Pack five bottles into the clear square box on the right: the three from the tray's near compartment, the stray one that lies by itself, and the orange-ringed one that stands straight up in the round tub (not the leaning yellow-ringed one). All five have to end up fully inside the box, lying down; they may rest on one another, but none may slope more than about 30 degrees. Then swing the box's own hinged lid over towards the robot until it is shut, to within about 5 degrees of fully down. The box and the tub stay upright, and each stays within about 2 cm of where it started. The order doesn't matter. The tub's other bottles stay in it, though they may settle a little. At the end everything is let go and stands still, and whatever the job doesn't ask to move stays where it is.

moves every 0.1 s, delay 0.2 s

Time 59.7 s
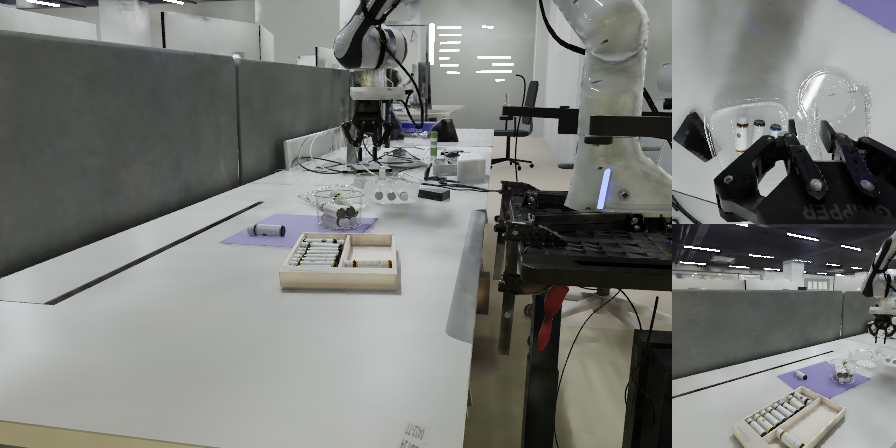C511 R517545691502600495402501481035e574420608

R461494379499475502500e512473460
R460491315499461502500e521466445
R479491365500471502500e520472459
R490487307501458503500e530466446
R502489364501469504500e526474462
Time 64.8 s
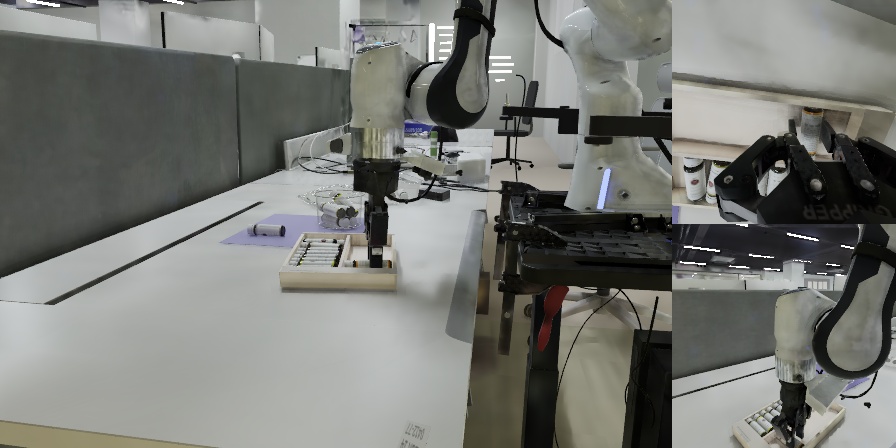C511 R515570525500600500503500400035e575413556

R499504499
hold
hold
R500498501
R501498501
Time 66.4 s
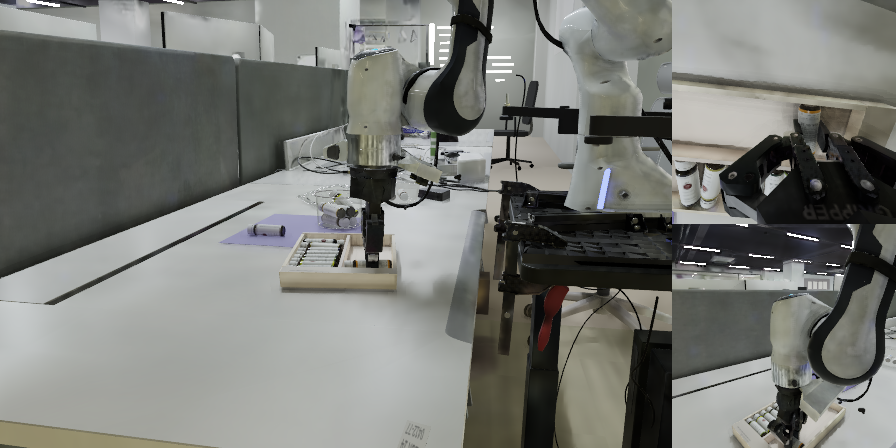C511 R514572524500600501501501400023e574414555

R502487501500500500477
R502478501
R502471501
R503458505
R504447509499502499490
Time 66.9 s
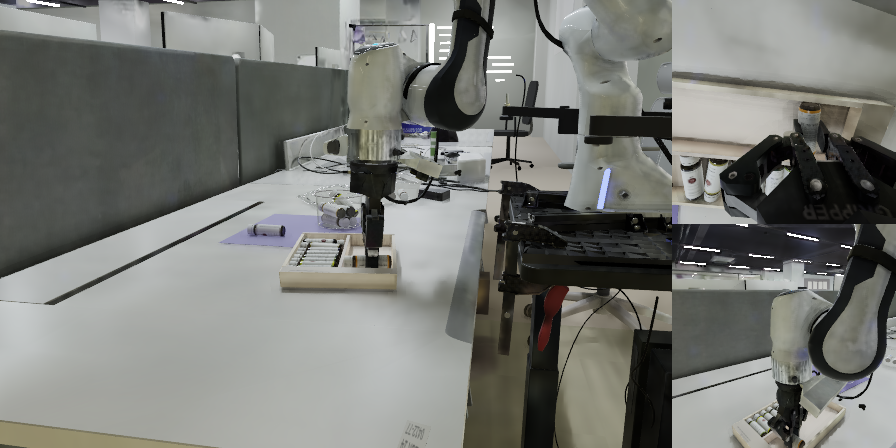C511 R514569524500600501501501400023e576412556

R506443523499507499490
R510443535498511499490
R513456543498512499490
R516470547498512499490
R516482541498510498490
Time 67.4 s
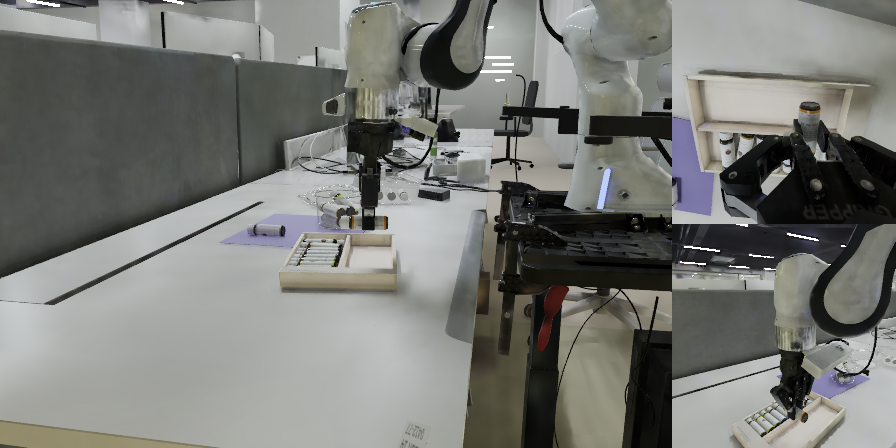C511 R513552530499600502494502400023e586403562

R515491541498509498490
R513495542498509499490
R510497539498509499490
R509497541498509500490
R507496542497510501490
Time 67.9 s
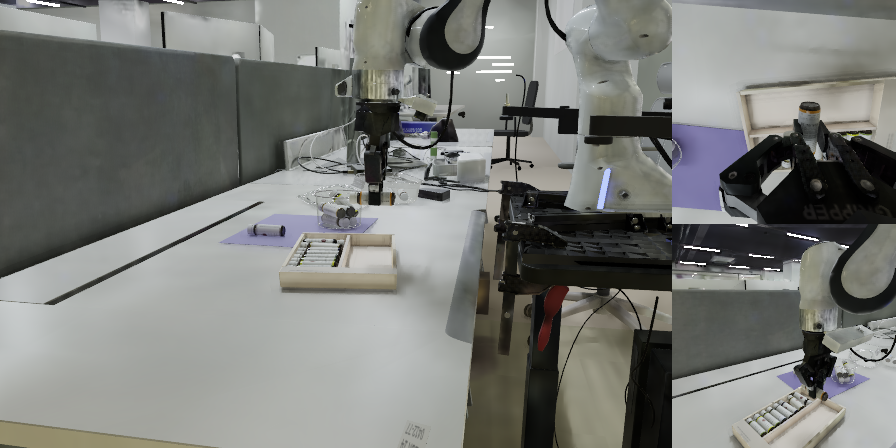C511 R518547549501600503478503402023e595397568

R506496538497509501490
R505496540497509502490
R504497541497509502490
R503497538498509502490
R503498540498509503490
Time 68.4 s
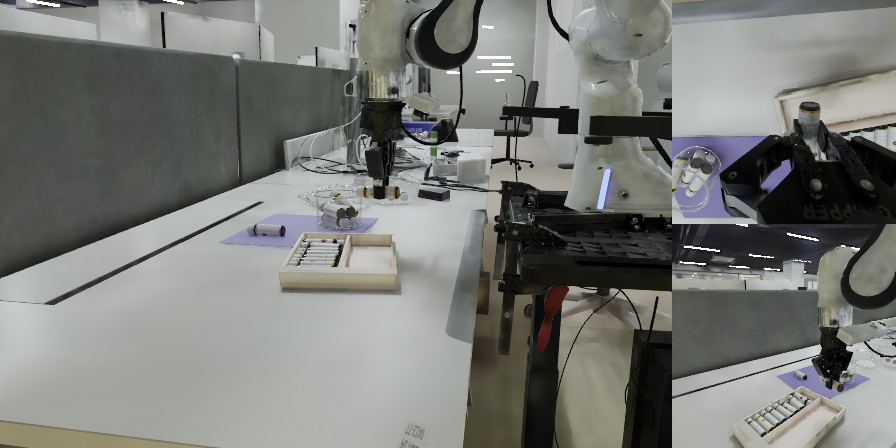C511 R521547565503600503466503406023e598396572

R503498542498510503490
R502498539498509503490
R502497541498509503490
R502497542498509503490
R501497539498509504490
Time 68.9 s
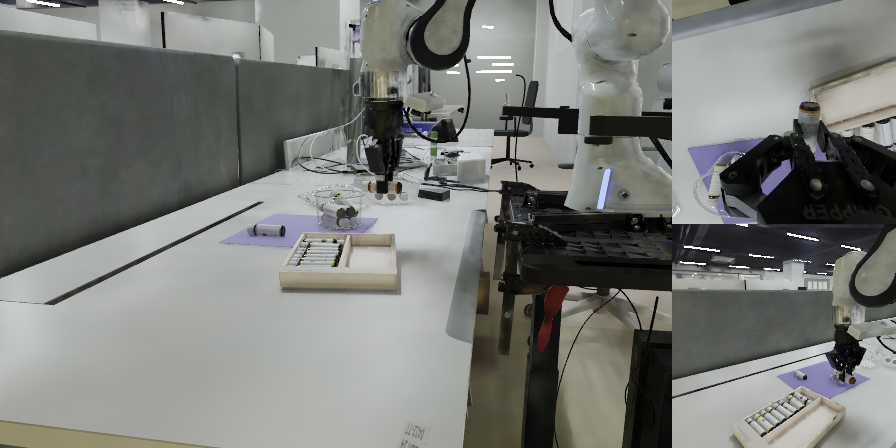C511 R524547580503600503455504411023e599395576

R502498541498509504490
R502498543498510504490
R501498540498509503490
R501498542498509503490
R501498544498509503490
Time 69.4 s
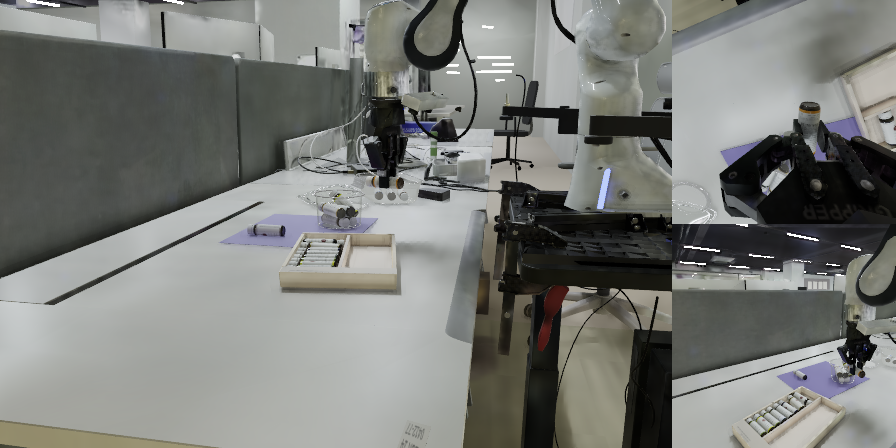C511 R526546597503600502442503418023e600395580

R499498541498509503490
R499498544499509503490
R497499545499509503490
R496499543499509503490
R496500545499509502490
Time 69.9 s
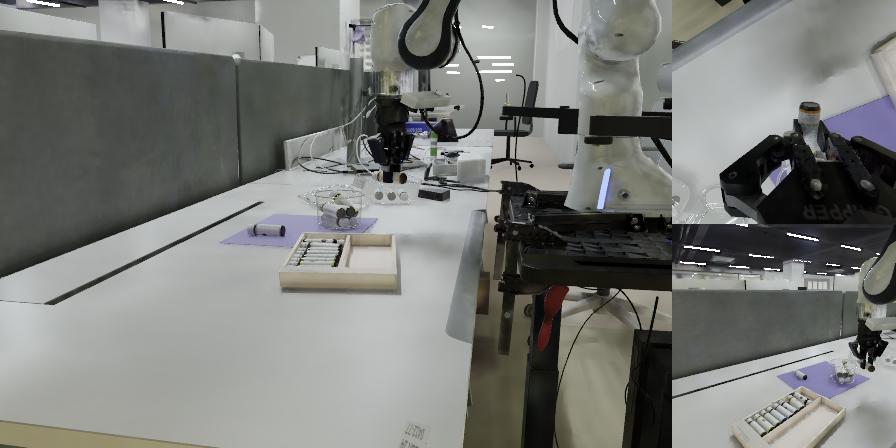C511 R530546611503600501433503426023e601395583

R496502548499510502490
R496503545499509501490
R496505548499509501490
R497505549499509501490
R496505546498508500490
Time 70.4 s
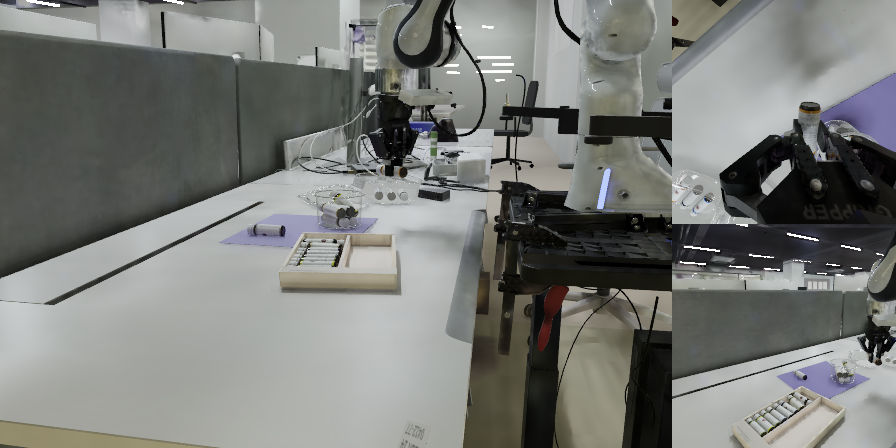C511 R532545626501600501424502435023e601395587

R497505548498509500490
R497505549498509500490
R497505546499509500490
R497505548499509500490
R498505550498509500490
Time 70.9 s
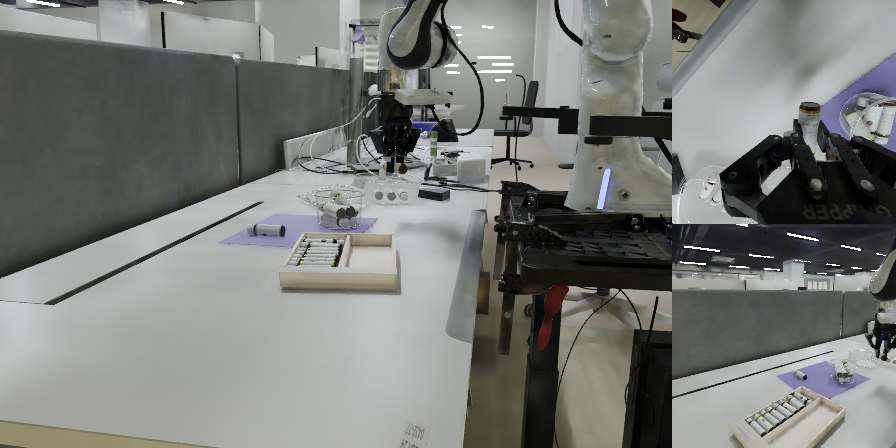C511 R534545642501600501416501445023e598397591

R497505547498509500490
R497506550498509500490
R497506551498509500490
R497507547498508501490
R497507549499509501490
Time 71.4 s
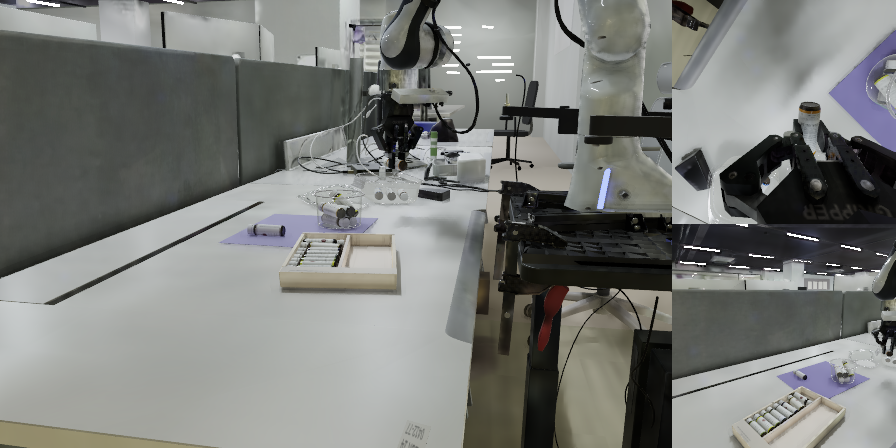C511 R536544660501600501409502458023e595400596

R498507551499509501490
R497507548499509500490
R497507550498509500490
R497507551498510501490
R496507548498509501490
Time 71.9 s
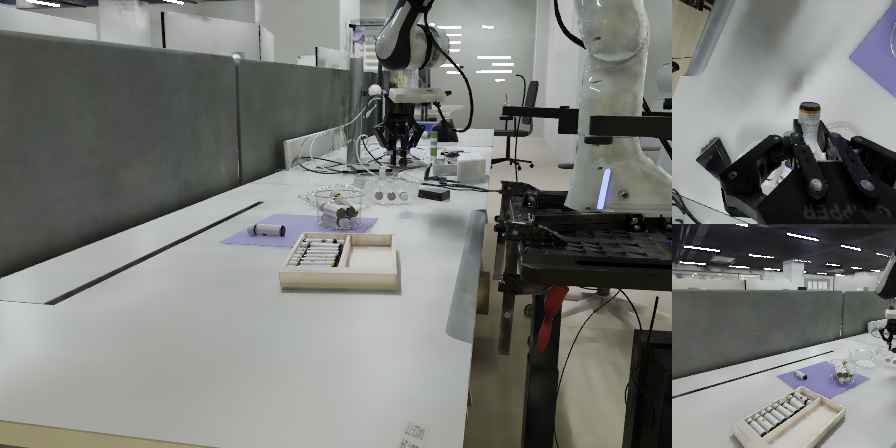C511 R539544676501600502405502470023e591403602

R497508550499510501490
R497508552499510501490
R496509548499510501490
R496511550498511501490
R496514551498511501490
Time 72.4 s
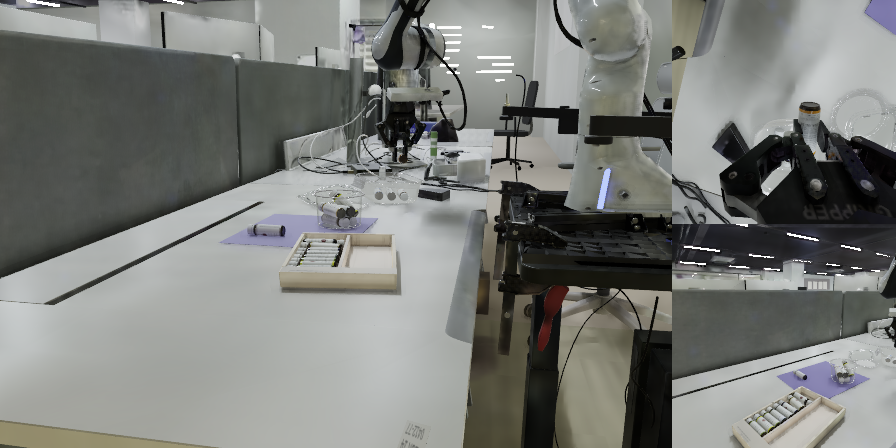C511 R541544692501600502402501481023e588408609

R495515548498511501490
R495524547499511501490
R494531543499511501490
R493531534499509501490
R492535526498506501490
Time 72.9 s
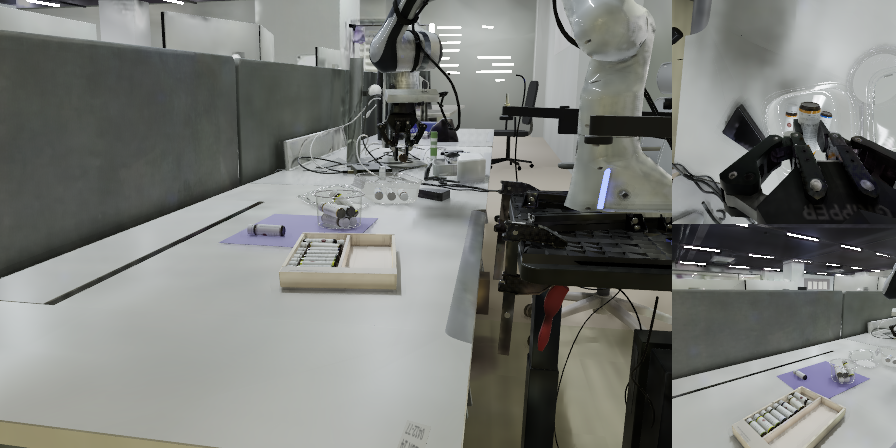C511 R544546706501600501400501493023e586414616

R491535519498504501490
R489531513498503502490
R489529509498502502490
R488527507499502502490
R489524506499502503490
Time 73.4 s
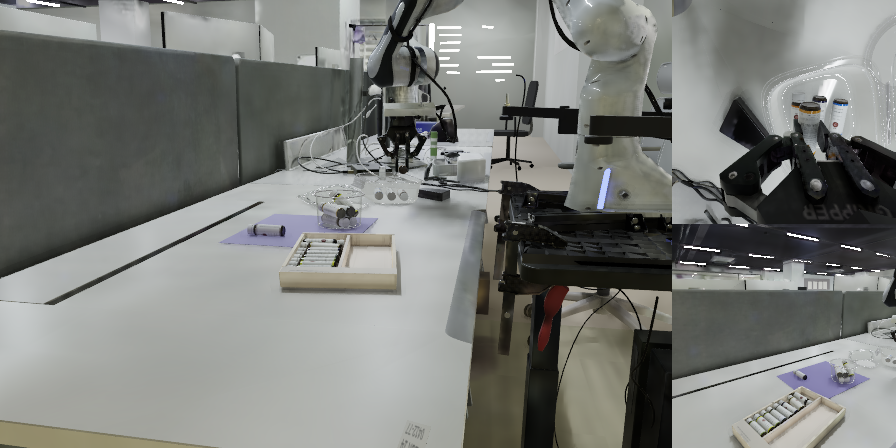C511 R545555713503600501400503499023e581423622

R489523506500501503490
R490521506500501503490
R490521507500501503490
R490521508501501504490
R490521508501501504490
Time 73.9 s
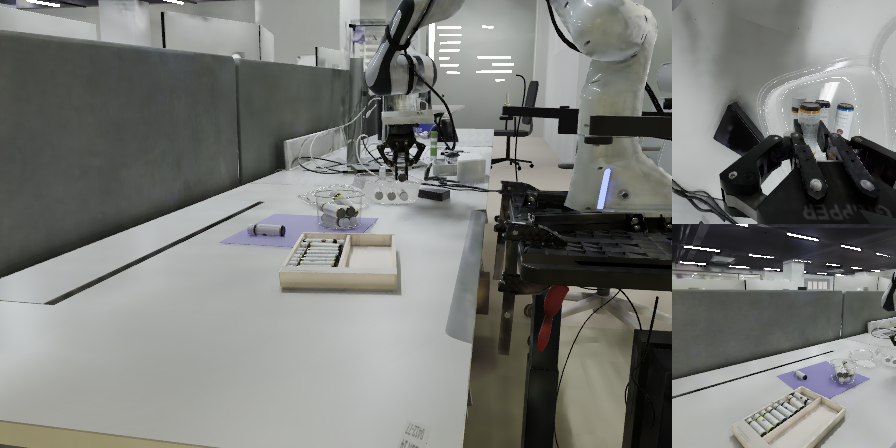C511 R544559713504600499400504499023e580426623

R490518508501501504490
R490515508501501504490
R490513508501501504490
R490511507501501504490
R490511507501500503490
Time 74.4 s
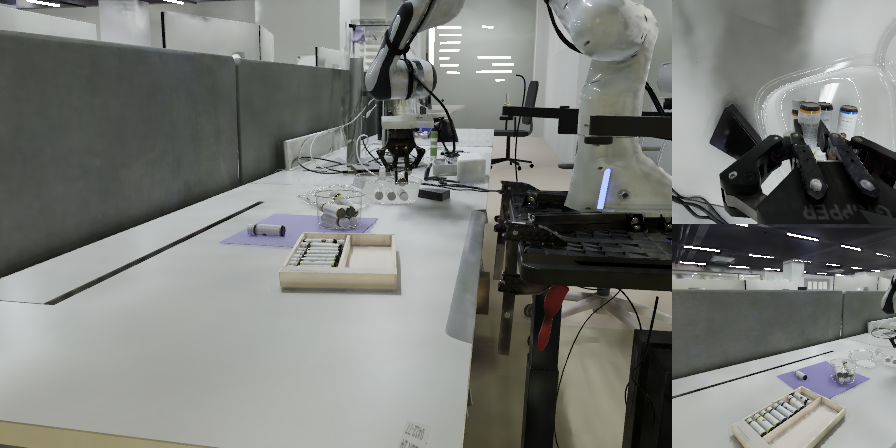C511 R544562713504600499400504500023e579428625

R490511507501500503490
R492511506
R495508505
R498505503
R499501502
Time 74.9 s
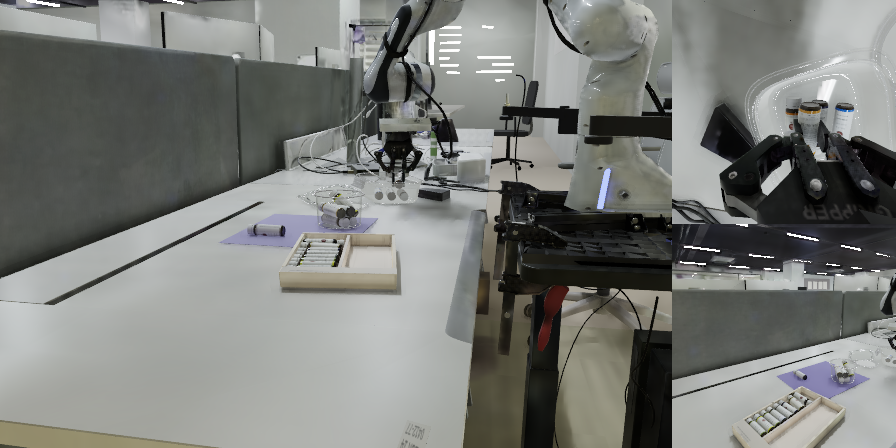C511 R542565714501600500400501501023e579429626

R500498500
R500497499
R500497498
R501498498
R501498497
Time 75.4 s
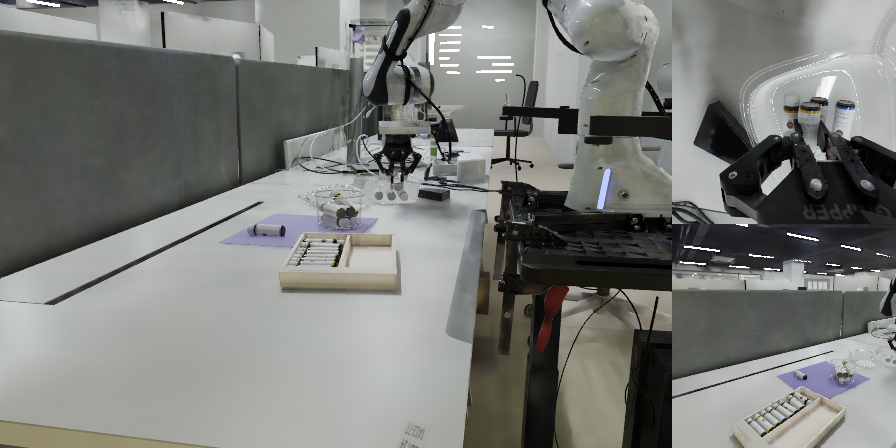C511 R542566715501600500400501500023e579431626

R501498497
R501498497
R501498497
R501498497
R501498497499500500514
R501498497499500500512
R501491497499500500512
R501484497499500500505
R502473497
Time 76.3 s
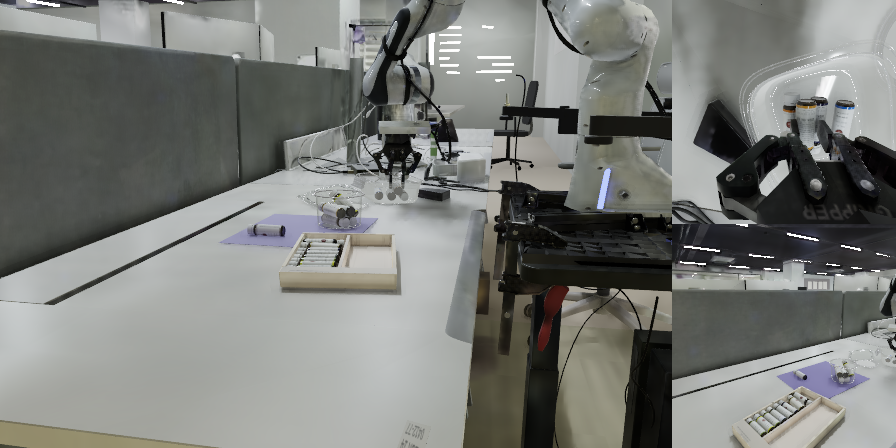C511 R541565715501600500400501500035e579430626

R504463496
R506456495
R508453495
R509466494499500497500
R509481493500500496500
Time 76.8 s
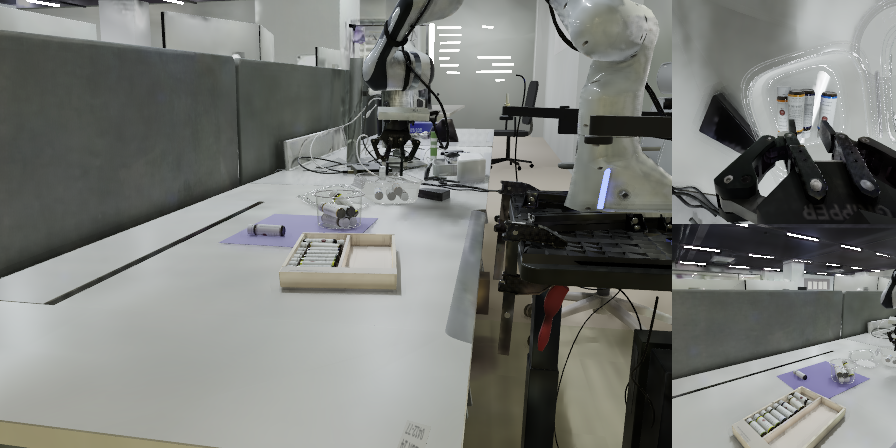C511 R539553716497600500400497500035e581425624

R510494494500500496500
R510502495500500495500
R510504497500500495500
R509502498500500495500
R507501499500501496500
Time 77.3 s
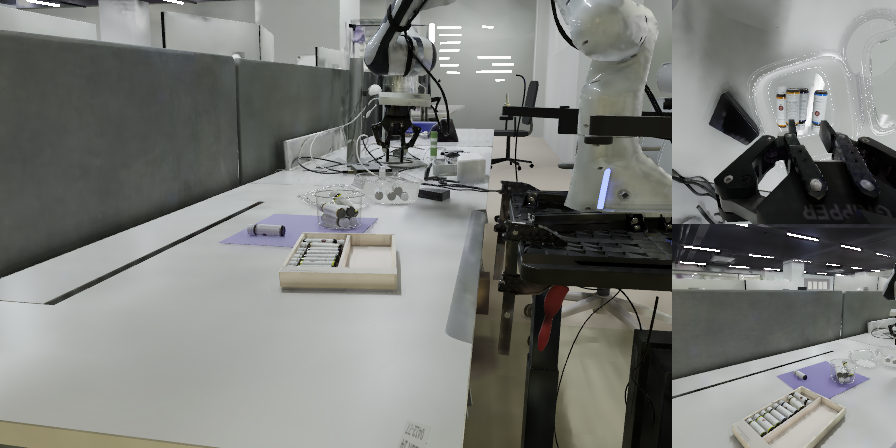C511 R540548715497600499400497500035e583421622

R504500500500501497500
hold
hold
hold
hold
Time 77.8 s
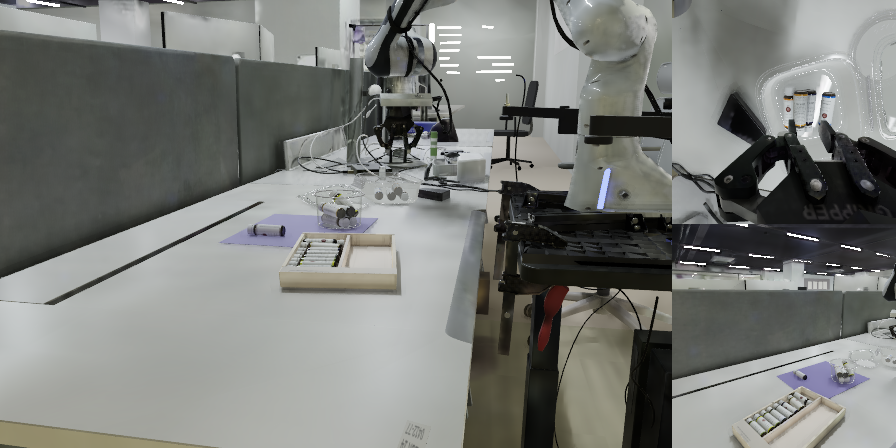C511 R542548714501600500400501500035e583420621

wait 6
R483502491500495500500e496501497
R442506461500480500500e485503486
R387511412499460499500e471505470
R398510419499464500500e473504472
R371513376500451500500e465506457
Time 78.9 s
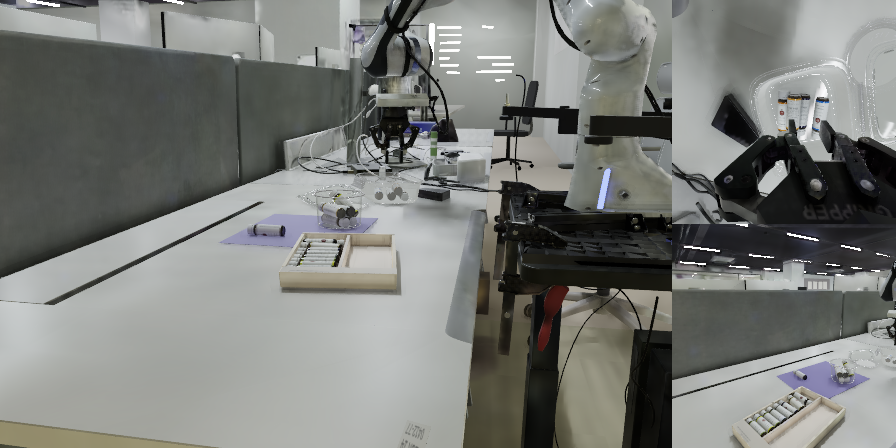C511 R531549707502600499401502487035e580421617

R415510413501463500500e477505471
R397512371501449501500e473507460
R430509410501462501500e482506473
R414510363500449503500e478507459
R440508403501462503500e484507471
